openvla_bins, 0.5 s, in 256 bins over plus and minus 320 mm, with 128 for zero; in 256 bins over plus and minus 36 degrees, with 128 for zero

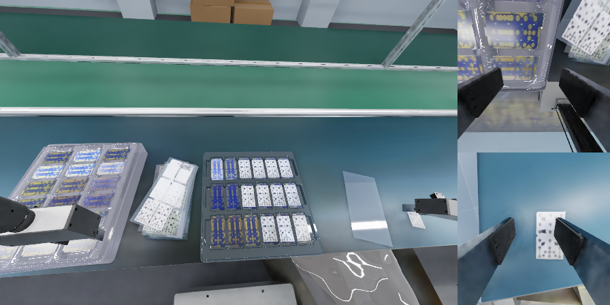R 655 201 625, -3 26 96, 98 19 -2, 48. L -355 205 431, -4 56 83, 99 -7 9, 71. Camera 620, 7 -56 -83

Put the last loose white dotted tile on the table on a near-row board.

136 131 128 127 131 128 144 128 128 128 128 128 128 207
